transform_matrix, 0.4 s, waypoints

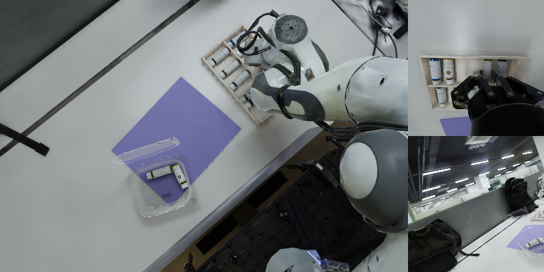R 472 -366 19, 0 -8 -100, -100 -1 0, 26. Camera 361 1 1001, 9 -8 -99, -66 -75 0
matrix: 0.013 -1.000 0.004 0.472 -0.997 -0.013 -0.075 -0.366 0.075 -0.003 -0.997 0.019; gripper: 0.026

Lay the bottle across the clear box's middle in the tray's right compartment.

matrix: 0.017 -1.000 0.002 0.470 -0.996 -0.017 -0.082 -0.365 0.082 -0.001 -0.997 0.025; gripper: 0.027
